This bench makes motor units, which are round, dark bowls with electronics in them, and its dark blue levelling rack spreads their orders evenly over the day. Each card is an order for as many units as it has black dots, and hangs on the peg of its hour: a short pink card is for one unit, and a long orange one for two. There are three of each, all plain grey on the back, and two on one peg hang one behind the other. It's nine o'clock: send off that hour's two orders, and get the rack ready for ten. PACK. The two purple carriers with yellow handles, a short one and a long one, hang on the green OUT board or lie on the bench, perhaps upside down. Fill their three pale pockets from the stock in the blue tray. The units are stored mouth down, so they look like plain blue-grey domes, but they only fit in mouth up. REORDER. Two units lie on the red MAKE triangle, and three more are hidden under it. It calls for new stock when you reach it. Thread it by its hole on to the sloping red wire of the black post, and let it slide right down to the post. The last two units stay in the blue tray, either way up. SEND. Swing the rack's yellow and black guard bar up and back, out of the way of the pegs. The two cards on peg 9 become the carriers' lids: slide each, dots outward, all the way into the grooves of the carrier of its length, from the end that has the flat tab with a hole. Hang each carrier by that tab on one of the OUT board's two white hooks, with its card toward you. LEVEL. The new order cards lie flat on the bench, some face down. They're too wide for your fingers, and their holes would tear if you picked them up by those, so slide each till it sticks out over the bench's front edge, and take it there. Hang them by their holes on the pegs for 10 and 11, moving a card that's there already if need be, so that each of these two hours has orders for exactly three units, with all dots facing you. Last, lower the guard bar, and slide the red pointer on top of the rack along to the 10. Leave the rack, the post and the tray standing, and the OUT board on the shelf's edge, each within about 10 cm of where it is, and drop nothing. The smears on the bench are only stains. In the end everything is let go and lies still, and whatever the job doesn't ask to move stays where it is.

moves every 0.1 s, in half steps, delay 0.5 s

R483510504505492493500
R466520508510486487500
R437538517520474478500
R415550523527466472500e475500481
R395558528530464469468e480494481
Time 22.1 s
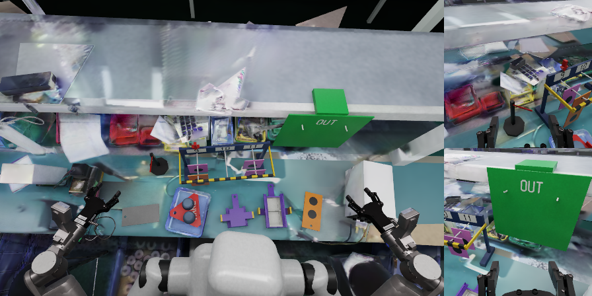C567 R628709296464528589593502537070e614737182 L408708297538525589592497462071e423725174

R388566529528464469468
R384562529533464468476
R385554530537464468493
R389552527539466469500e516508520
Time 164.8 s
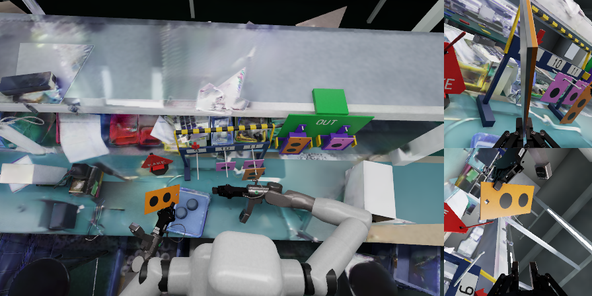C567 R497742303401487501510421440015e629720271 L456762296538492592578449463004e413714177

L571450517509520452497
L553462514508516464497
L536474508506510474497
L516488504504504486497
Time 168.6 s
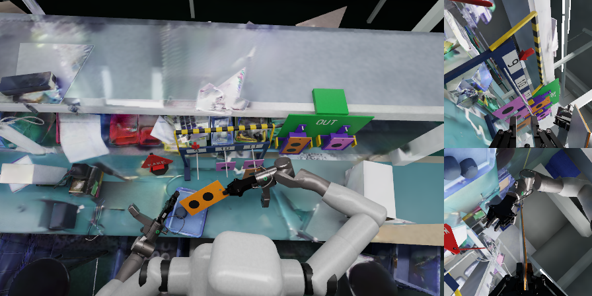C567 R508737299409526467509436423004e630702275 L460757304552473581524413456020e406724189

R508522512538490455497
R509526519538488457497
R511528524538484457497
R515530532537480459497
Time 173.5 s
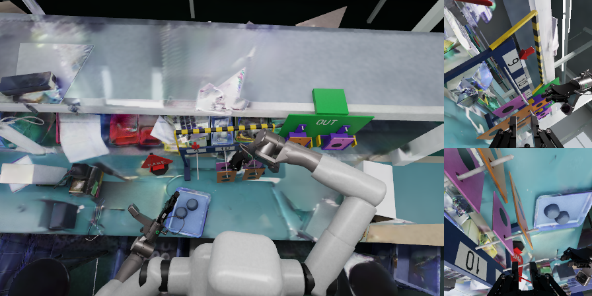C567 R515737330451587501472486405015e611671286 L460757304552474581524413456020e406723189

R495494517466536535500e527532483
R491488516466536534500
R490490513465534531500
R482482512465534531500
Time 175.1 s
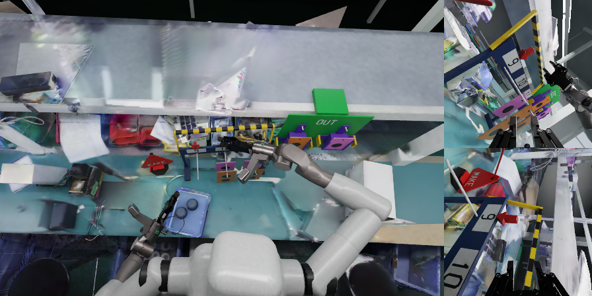C567 R504718350412530537476405520028e627693279 L460757304552474581524413456020e406723189

R496498498
R497498497
R497498497
R497498497
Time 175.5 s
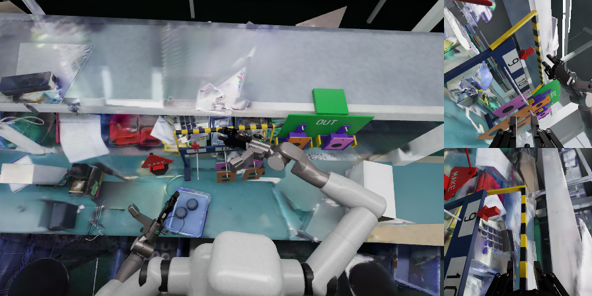C567 R503715356418532548493412547028e626695280 L460757304552474581524413456020e406723189

R497498497
R497498497
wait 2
R486506507
R474512515
R465518520
R462520523
R465518520
R471516518
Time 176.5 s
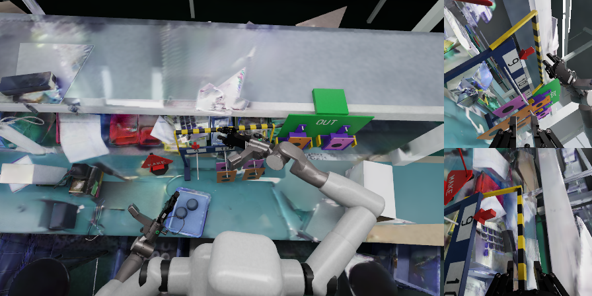C567 R502715356418532548496413550028e624695282 L460757304552474581524413456020e406723189

R485512511501500498487
R496508505501500498487
R501502503500500500492e500512500
Re500512500
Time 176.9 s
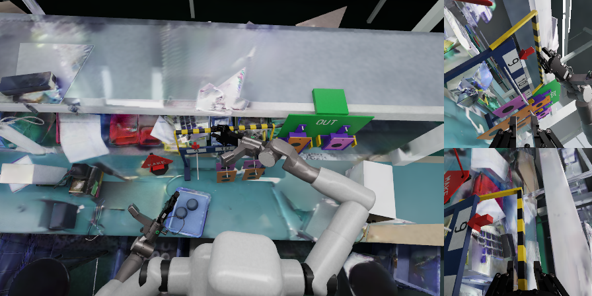C567 R495717360418532548496413550028e619696286 L460757304552474581524413456020e406723189

hold
hold
hold
hold
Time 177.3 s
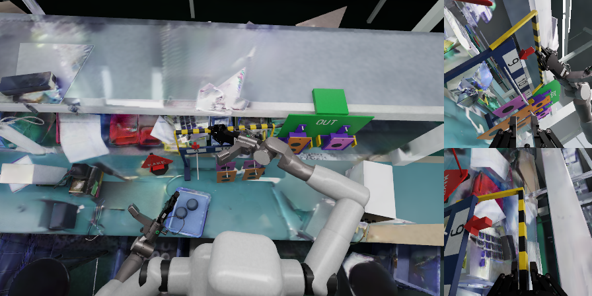C567 R492719362418532548495413550016e616697288 L460757304552474581524413456020e406723189

hold
hold
hold
R502498479508500501500
R504496458517500501500
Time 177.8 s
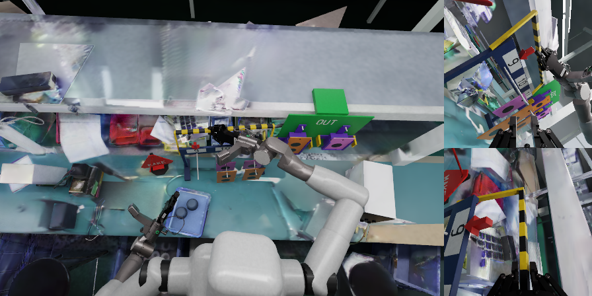C567 R492719362418532548495413550016e616698288 L460757304552474581524413456020e406723189

R504500432523500501500
R507504421527500503500
R506514414527496503500
R507522416527498503500e531542467
R505534420527498503500e524550469
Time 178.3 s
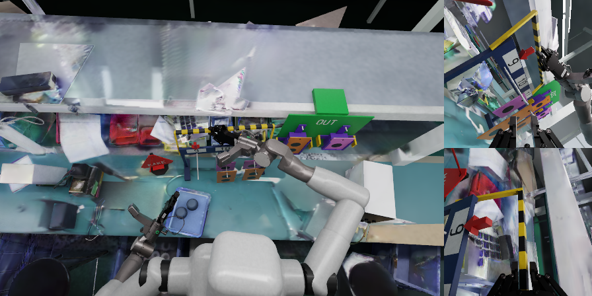C567 R493718360418529550496411546016e617698287 L460757304552474581524413456020e406723189

R503542421526498505500
R506554429525500502500
R505560431525498502500
R504566439525498502500
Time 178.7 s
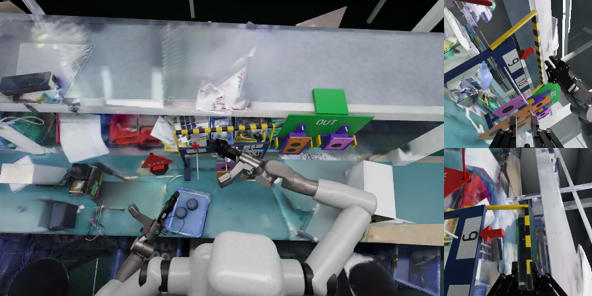C567 R494718346418517555497403525016e624701282 L460757304552474581524413456020e406723189

R505574448525500502500
R503580458525500502500e488560486
R501582466523498501500e484562487
R501576477519500501500
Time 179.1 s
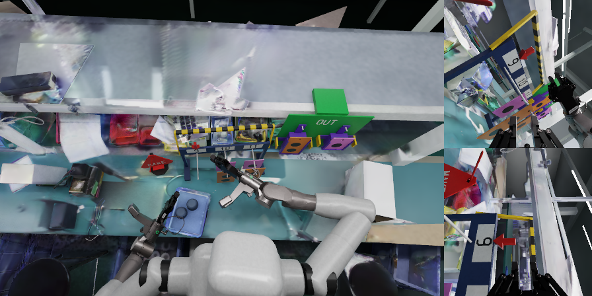C567 R495725332418502557500400503016e627710277 L460757304552474581524413456020e406723189

R500568485516500503500
R498554488514500502500
R500548494513500499500
R500526496506500500500
